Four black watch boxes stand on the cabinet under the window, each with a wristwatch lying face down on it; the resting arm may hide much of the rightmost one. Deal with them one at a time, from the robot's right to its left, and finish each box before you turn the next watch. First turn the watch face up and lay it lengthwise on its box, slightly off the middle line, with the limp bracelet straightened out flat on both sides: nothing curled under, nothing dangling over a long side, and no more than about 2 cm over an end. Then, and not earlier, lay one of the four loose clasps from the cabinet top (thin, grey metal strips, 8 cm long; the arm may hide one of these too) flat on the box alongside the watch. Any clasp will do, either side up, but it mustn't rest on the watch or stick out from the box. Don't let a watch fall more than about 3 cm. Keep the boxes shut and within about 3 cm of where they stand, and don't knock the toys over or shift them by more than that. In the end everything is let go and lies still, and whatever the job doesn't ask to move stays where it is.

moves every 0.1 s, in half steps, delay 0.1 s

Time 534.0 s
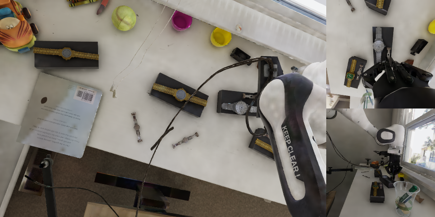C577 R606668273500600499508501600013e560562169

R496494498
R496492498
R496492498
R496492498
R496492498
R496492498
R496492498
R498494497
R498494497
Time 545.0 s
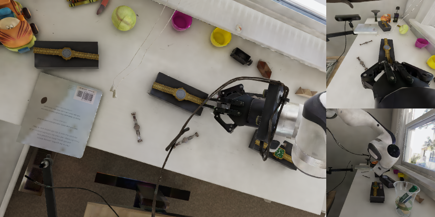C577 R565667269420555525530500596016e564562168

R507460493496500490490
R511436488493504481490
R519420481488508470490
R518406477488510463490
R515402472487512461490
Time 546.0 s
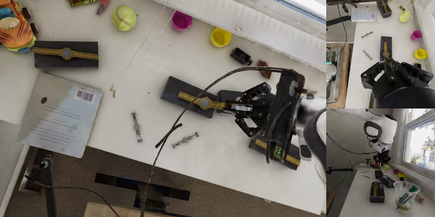C577 R574649264451586518533499594016e557557149

R517430456482516460490
R521430458482516460490
R515446467486514474490
R505462473490510488490
R498478475493508500490
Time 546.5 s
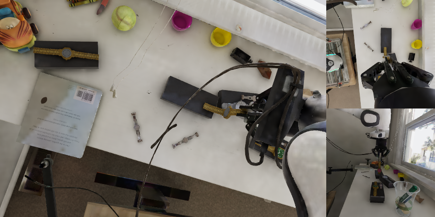C577 R578640260477596513538497593016e553556140

R499486477493506504490
R498488478493506504490
R495488477493504504490
R493486481495504503490
R494488487
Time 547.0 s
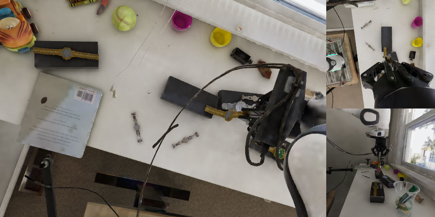C577 R579639259478597511540499592016e553557139

R496490493
R498496497
hold
hold
R501504502
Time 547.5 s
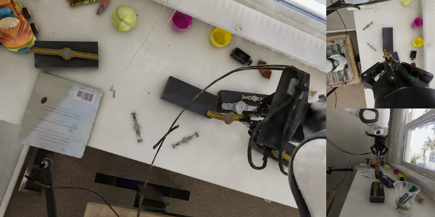C577 R578637257477597510541500591016e552557138

R501504502
R501504502
R501504502
R501504502
R501504502
R501504502
R501504502
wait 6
R476500518494496487490
R451500531490496473490
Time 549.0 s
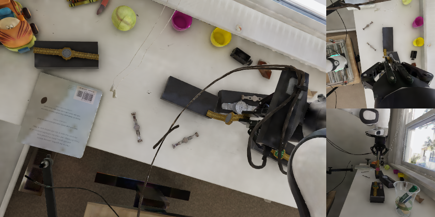C577 R578637257477597510541500591016e552557138

R445498537489496471490
R431494548487496468490
R430494554486496464490
R448494545489498471490
R452486537485500469490
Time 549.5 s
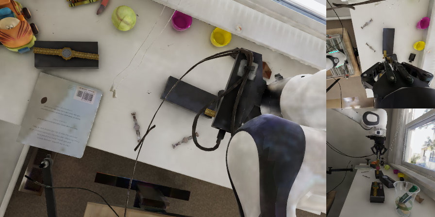C577 R567638263498600502537499593016e550556143

R460478527483502466490
R459474526480502461490
R452478528479502456490
R444496531479504456490
R441512535479504456490
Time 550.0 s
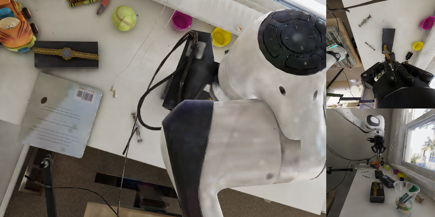C577 R559635266523597493536498593016e549557152

R441540535483504466490
R444560535486504474490
R460552527490504485490
R464556525491502489490
R463558524492502491490
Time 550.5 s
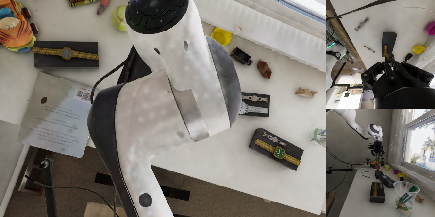C577 R549644271542590485536498593016e547560166

R464548518493502493490
R461550517495502492490
R463546516495502492490
R465544512493502493490
R470544509493502493490
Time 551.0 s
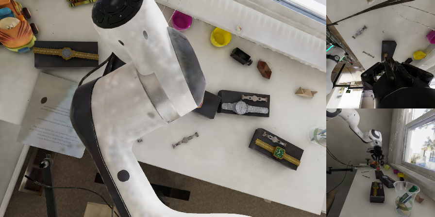C577 R544652274546587484536498593016e547563173

R479534508494502494490
R483524506495502496490
R484516505
R484514505
R484514505
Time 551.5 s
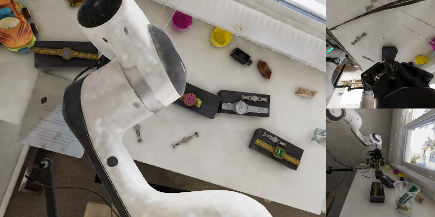C577 R541659275548586482537499593016e546565179

R484514505
R483516503
R483514503
R486512504
R488512503
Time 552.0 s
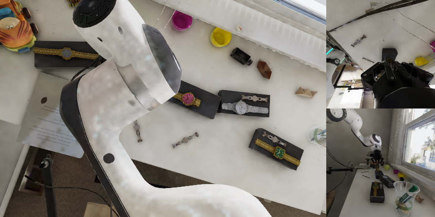C577 R540661276549585482537499593016e546566181

R489510502
R491510501
R493510500
R494510502
R497508499
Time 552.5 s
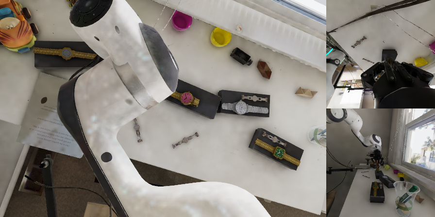C577 R538661276549585482537499593016e545567182

R499504498
hold
R503496498
R499502498
R494510502
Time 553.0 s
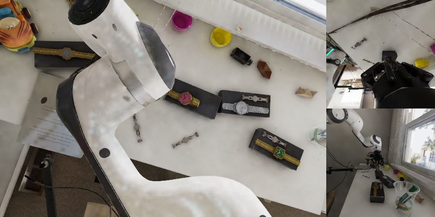C577 R538663276549585480537500593016e545567183

R491514501
R488520503
R490518504500500500516
R490518504500500500516
R490516504500500500516
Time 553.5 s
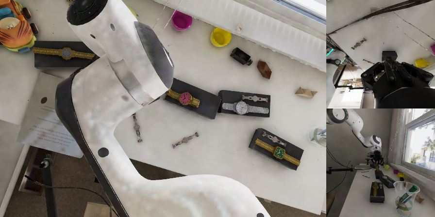C577 R538663276549585480537500593016e545568183

R490512504501498502509
R494502506
R495496508
R497494507
R499496506
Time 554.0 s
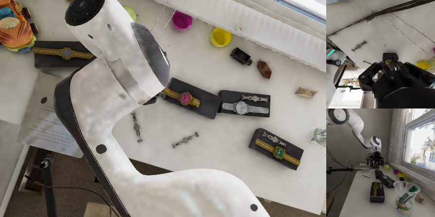C577 R537666276549584479538501593033e545569185

hold
hold
hold
R508482483500490504500
R517464470504482510500
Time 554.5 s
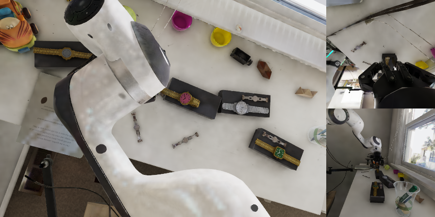C577 R536665277549585481537500593033e545568183

R528464447505470518500
R537468427506464525500
R541480408505460530500
R544488397503458531500
R544496394501458532500
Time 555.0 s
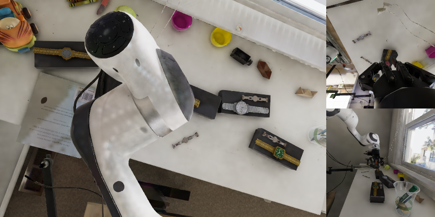C577 R540660273541591493519499598033e546561169

R544500394500456531500
R540506399500456531500
R537510401499456532500
R533516406497456533500
R530522413497456533500
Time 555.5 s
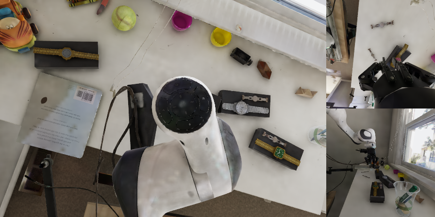C577 R548660258525597501492501600033e547557145

R524534418495456534500
R517542426494456532500
R507534444494468525500
R499536458496476519500
R494534468496480517500
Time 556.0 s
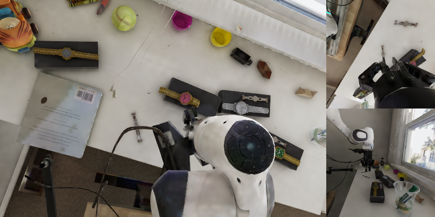C577 R554666246508600502468501595033e550557133

R493536474497484514500
R494534475497486514500
R494524483498490511500
R491520489498494508500
R489520493499496506500
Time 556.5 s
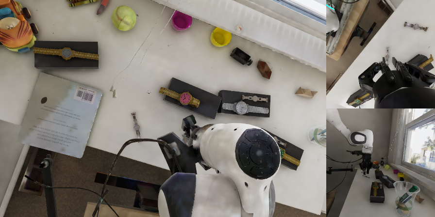C577 R555671243503600500459501591033e551557133

R488522496
R488522496
R491524496
R492524498
R492520498
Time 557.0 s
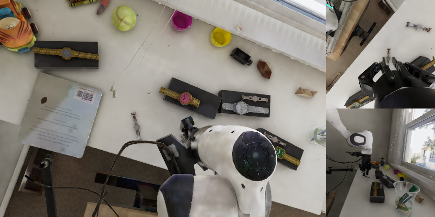C577 R555673242502600501458500591033e551557133

R492516498
R492512498
R492508498
R494506499
R494504499
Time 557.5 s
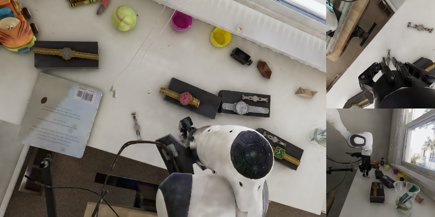C577 R554675242501600500458500591033e551557134

hold
hold
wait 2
R504472507500510500500
R509444514500520500500
R514422522500534500500
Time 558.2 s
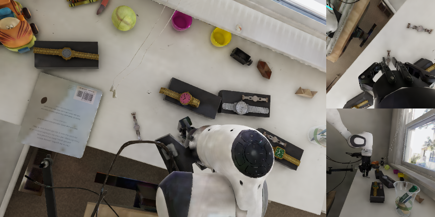C577 R553675243500600500459500591033e551557135

R519408523499544498500
R523410526497550499540
R524418527496554498540
R529434534494554499540
R531450542494556499540
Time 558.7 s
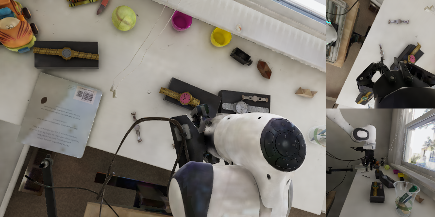C577 R557662249499600503482497598050e551557134

R534470554494556499534
R539488565492556498524
R539506570490556499514
R540516571490556499500
R536534565490550499500
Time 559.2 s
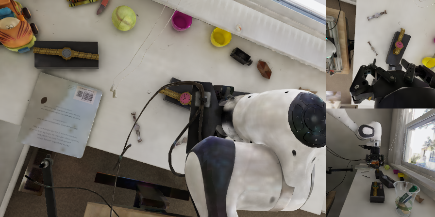C577 R564658259499600504513496599089e551557142

R531546561492546498500
R521556544494532499500
R512562530496520498500
R505560516496512498500
R504554510498510497500
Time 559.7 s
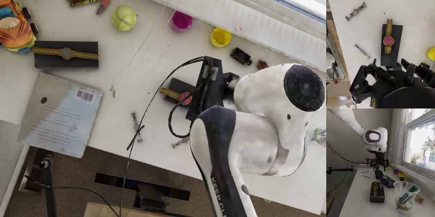C577 R568667267499600501532500595089e553557155

R502544503498508497500
R503536501500508496500
R503526498500506496500
R503518498500506496500
R505510497500506496460
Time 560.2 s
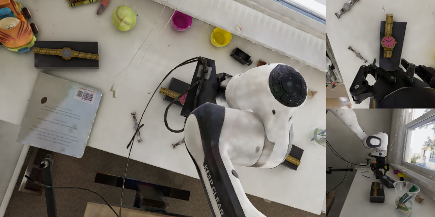C577 R568675268498600500533500594089e554558160

R505504497500506496460
R505502497500506496460
R505502497500506496460
R504502495500506496460
R504502495500504496460
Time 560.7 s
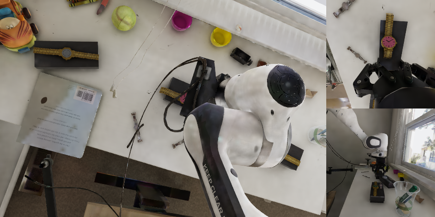C577 R568676268498600500534500594067e554559160

R504502495500502496460
R504502495
R504502495
R504502495
R504502495
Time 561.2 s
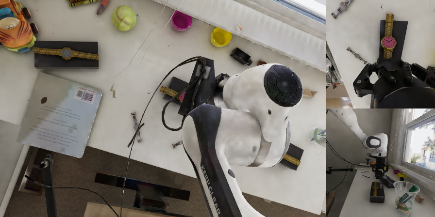C577 R568676268500600500535500594067e554558160

R492502495500502500490
R481502496498504501490
R481502496
R473502498498504501490
R468502499
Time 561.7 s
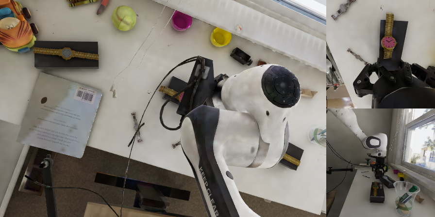C577 R567676268500600501537499593067e553558160

R466502498498504501490
R470502498
R473502498
R473502498498502501490
R468502499498504501490
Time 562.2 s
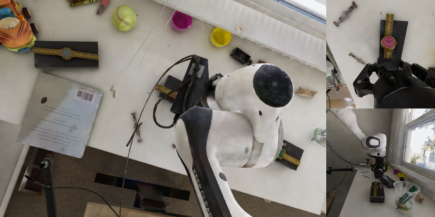C577 R564676268501600500539499592067e553558160

R467502497
R470502498
R477502498
R483502496
R486502497
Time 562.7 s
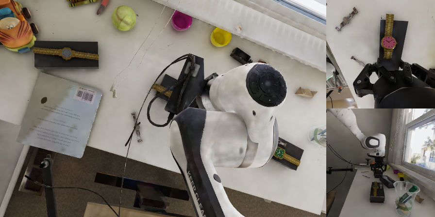C577 R561676268501600500541499591067e553558160

R486502497
R487502499
R489502498
R489502498
R489502498
R492502498
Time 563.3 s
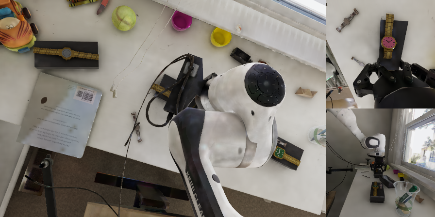C577 R561676268501600500541499591067e552558160

R493502497
R493502497
R493502497
R493502497499500503520
R496502498499500503520
R496502498499500503520
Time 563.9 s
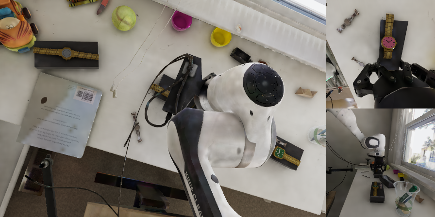C577 R560676268501600500541499591070e552558160

R496498500499500503513
R498492508
R499490510
R501490509
R499490510
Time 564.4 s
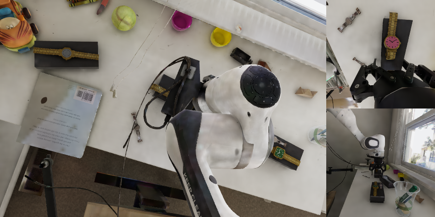C577 R560677267501600499541500591087e552558160

R498492508
R498496504
hold
hold
R501472497
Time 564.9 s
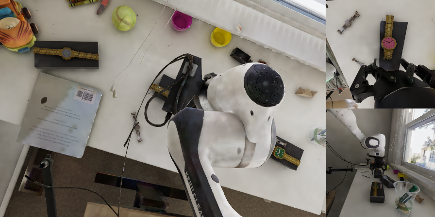C577 R560676268500600501541500591087e552558160

R501442497
R491404501494500490500
R481374503489500479500
R455394512486502471500
R437426521486504466500
R429462526486504466500
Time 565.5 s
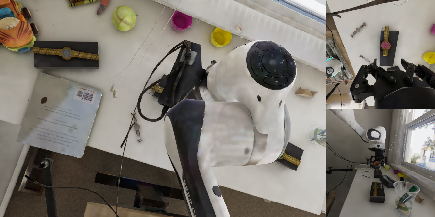C577 R555659270506600497540501591087e551558157

R429490533486504466460
R431506544487506468460
R434512549488506470460
R432514553488506470460
R430516554487506468469
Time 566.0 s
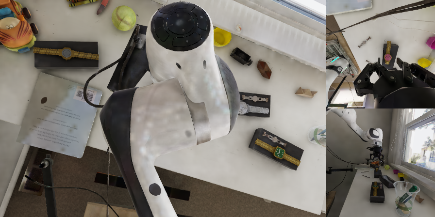C577 R539655273522597490541500591058e548560166

R430516554488506470480
R444536550488506470490
R461552543489506471500
R479560537490506473500
R490556532491506475500
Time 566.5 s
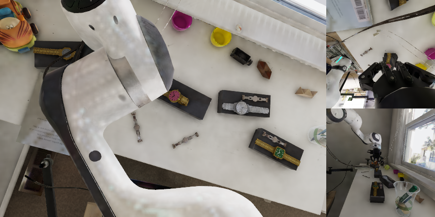C577 R526660278537591482542502591032e543567182

R497542528494506480500
R505530523498504485500
R512522516501504490500
R519516512504504491500
R520512509504504491500
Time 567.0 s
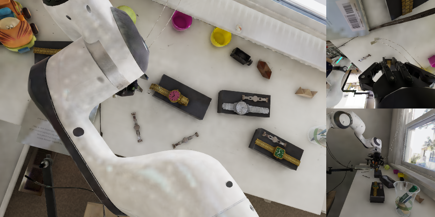C577 R523668280542588477543503590032e540573191

R521512508505502492500
R523518507503502493500
R525520506503502493500
R524520504503502493500
R522520505506500494500
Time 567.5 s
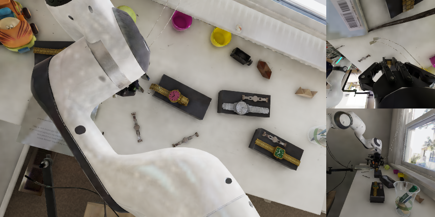C577 R525670280543587476544503590032e540574191

R519516507506500494500
R517514508506500494500
R515512509506500494500
R516510511506500494500
R516510511506500494500
R516510511507500496500
